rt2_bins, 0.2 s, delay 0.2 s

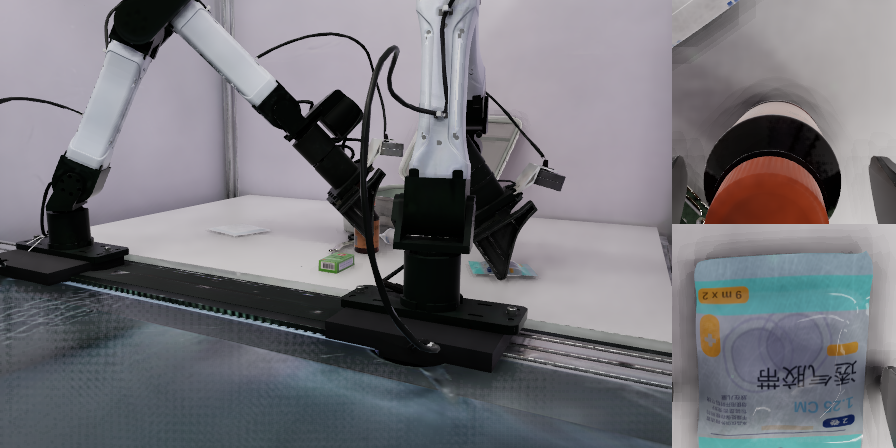R 277 -324 19, 19 -54 -82, -94 -34 1, 85. L 297 -87 47, 42 -56 -72, -80 -60 0, 74. Camera -570 -490 237, 87 46 -19, 47 -88 0

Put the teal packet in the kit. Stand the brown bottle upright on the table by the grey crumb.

0 128 128 128 128 129 127 120 128 128 128 128 128 128 154
